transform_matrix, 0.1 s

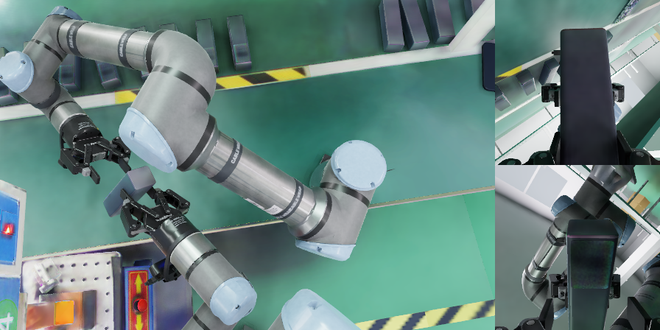R 463 -8 216, -91 37 21, -41 -69 -60, 71. L 390 3 253, 91 -32 -25, 41 69 60, 50. Camera 107 63 1045, 12 -25 -96, -90 -44 0
right matrix: 0.076 -0.414 -0.907 0.463 0.629 -0.686 0.366 -0.008 -0.774 -0.598 0.209 0.216; gripper: 0.071
left matrix: 0.018 0.406 0.914 0.390 0.647 0.693 -0.320 0.003 -0.763 0.597 -0.250 0.253; gripper: 0.050

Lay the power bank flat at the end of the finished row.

right matrix: 0.076 -0.411 -0.908 0.463 0.630 -0.686 0.364 -0.008 -0.773 -0.600 0.207 0.216; gripper: 0.070
left matrix: 0.032 0.407 0.913 0.391 0.646 0.689 -0.329 0.002 -0.763 0.600 -0.241 0.255; gripper: 0.010
